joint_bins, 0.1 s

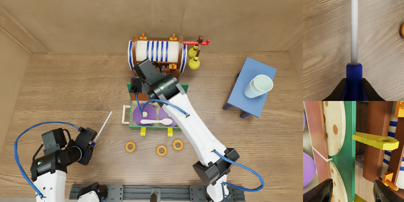R joints 34 121 129 -73 17 -58, 436 -6 248, 50 -2 -86, 86 -2 50, 43. L joints 24 60 46 -63 14 45, 193 285 133, 27 -15 -95, -40 -91 3, 15. Camera 148 -5 869, 33 3 -94, 0 -100 -3

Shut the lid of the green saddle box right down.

128 128 128 128 128 128 120 128 128 128 128 128 128 0
